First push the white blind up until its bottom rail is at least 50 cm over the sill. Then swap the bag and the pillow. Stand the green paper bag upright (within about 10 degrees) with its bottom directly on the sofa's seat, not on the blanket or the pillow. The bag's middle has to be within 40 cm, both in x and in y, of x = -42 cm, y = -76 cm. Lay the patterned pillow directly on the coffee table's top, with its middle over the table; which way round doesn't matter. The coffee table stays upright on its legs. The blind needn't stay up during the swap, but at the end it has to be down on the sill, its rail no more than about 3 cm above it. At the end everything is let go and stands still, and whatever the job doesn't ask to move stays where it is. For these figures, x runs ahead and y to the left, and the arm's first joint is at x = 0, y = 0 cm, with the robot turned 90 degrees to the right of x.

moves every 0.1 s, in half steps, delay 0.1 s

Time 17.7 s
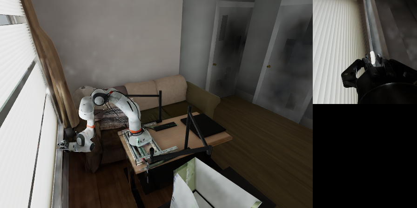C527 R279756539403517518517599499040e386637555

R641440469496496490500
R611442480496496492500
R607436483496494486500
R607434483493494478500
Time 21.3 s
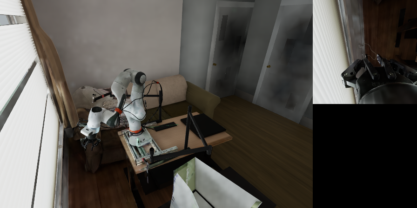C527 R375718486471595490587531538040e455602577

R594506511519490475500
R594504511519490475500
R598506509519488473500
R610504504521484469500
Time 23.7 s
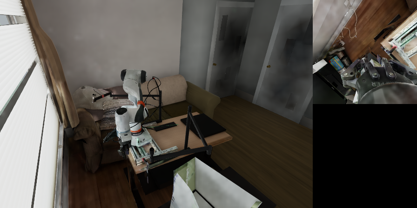C527 R453711464501600493529507595040e455602580

R596518559516470503500
R596516555516470503500
R592514551516470503500
R594518551516472501500
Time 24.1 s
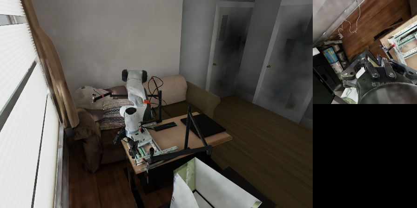C527 R466710464501600492513507599040e456603581

R594522549518472501500
R594526549518472501500
R566528548518480501500
R568530550518482499500
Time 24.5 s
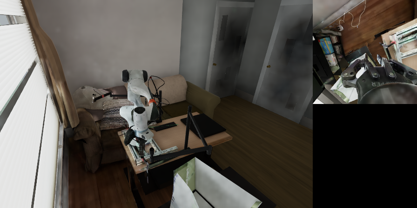C527 R480709464503600492497508600040e456602579

R570532550516482497500
R584532551516480497500
R566532550514486500500
R570534548512486498500
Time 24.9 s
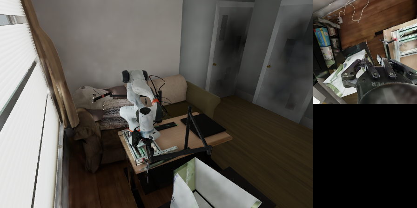C527 R493710465506600494484507598040e457602576

R574536548512484496500
R584538547512482494500
R566536548512486496500
R568538548512486496500
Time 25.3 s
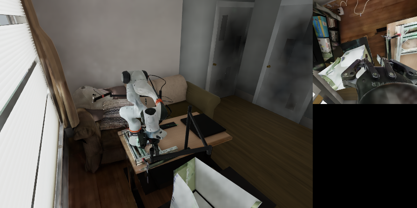C527 R504711465511599494476509597040e457602573

R572538548512486496500
R582540547510482494500
R564538548512486496500
R566538548512486496500
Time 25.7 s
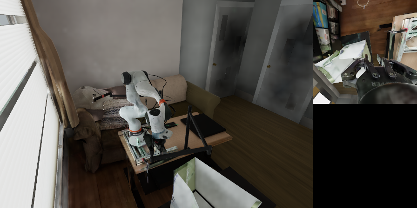C527 R516712466517598494467511594040e458602570

R570538548512484496500
R584538547510482496500
R566538548512486498500
R568538550512486498500
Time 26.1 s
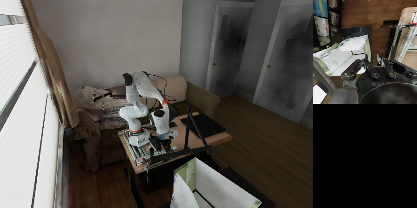C527 R527714466522597495459514590040e460603565

R572540548512484496500
R578540548512482496500
R564538548512484498500
R558538548512486498500
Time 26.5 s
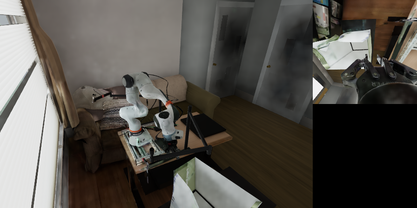C527 R539715467527596496452517586040e461604560

R548536547512488500500
R542534547512490500500
R536534549512490502500
R530532549512492502500
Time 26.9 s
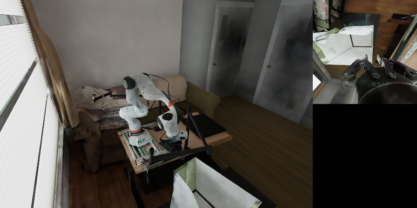C527 R547716467531595498447519582040e463605556

R524532549512494504500
R518530549512496504500
R516530550512496504500
R514530550512496504500
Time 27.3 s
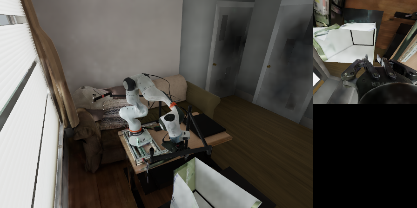C527 R552717467532595498444520580040e464606553

R514530552512494504500
R510530552512496506500
R504530550512498506500
R500530550512500506500
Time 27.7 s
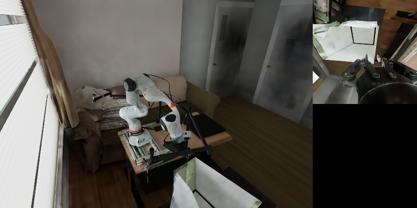C527 R554717467534594499443521579040e465606552

R496528550512500508500
R494528550512500508500
R494528550512500508500
R492526548512500508500
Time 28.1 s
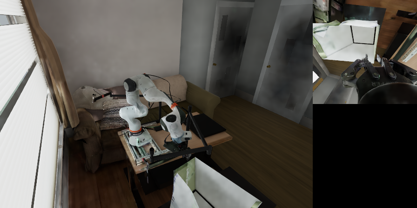C527 R555718468534594500442521579040e465606551

R487520538510502506500
R487510524506502504500
R488500512
R492494506
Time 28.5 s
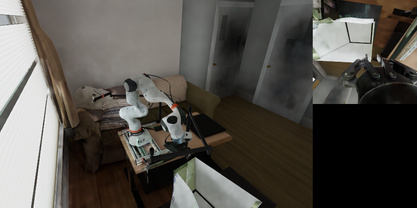C527 R555722473532595504442516580040e465607551

R494492502
R494492500
R494494500
R494496500
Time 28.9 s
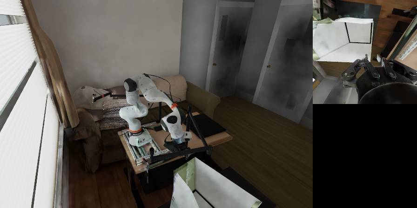C527 R554721473531595505442515580040e465606552

R496498498
hold
hold
hold
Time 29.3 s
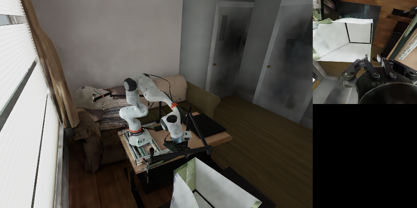C527 R554720474531595504442516580040e465606552

hold
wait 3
R508532498504498504500
R516560497510496508500
R520576495512496510500
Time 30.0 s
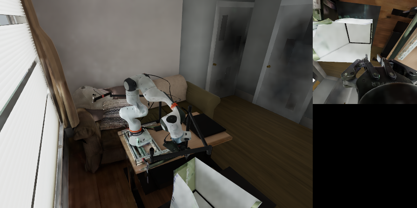C527 R553721474531595505442515580040e465606551

R528592491512496510500
R534594485512496508500
R535590483510496506500
R533566479506498504500
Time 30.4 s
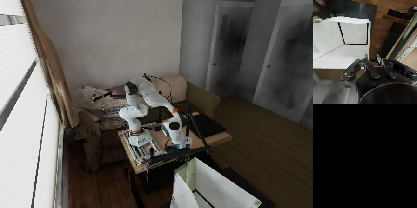C527 R554735475525596513439505579040e468610542

R529556479
R525548479
R523544479
R521542481
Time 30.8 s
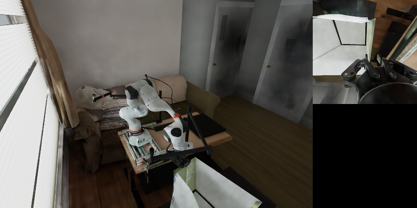C527 R555741475524596516439502579040e470614536

R521538481
R521534481
R521532481
R519532481
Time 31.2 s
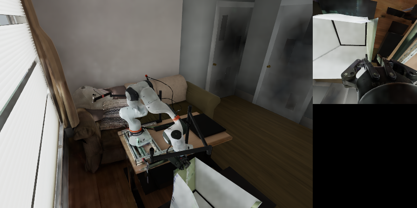C527 R555745475524596516439502579040e470615534

R519532481
R519528483
R519522483
R519516483
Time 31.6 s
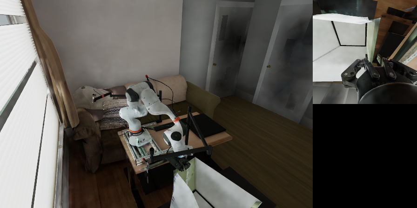C527 R555748475524596516439502579040e471616532

R519512483494500500500
R519510483494500500500
R518510485
R514510492
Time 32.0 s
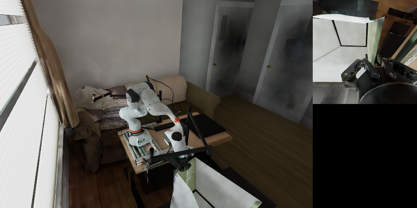C527 R556749474524596514439503579040e472617531

R506506494
R502502496
hold
hold
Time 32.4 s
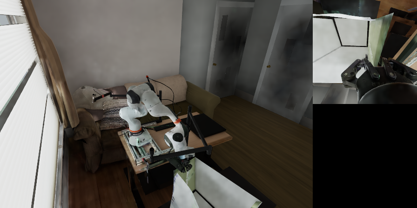C527 R558750472524596514439504579040e473618530

R498496502
R496498504
R496498504
R496498504
R496498504
R496498504
R496498504
R496498504
R496498504
R496498504
R496498504
R496498504
R496498504
R496498504
R498498502
hold
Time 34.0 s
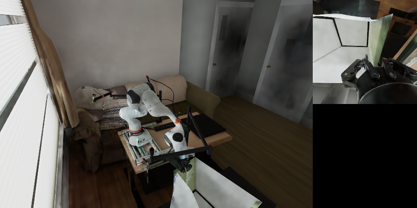C527 R557750473524596514439504579040e473618530

hold
hold
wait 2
R500500500500500500460
R500500500500500500460
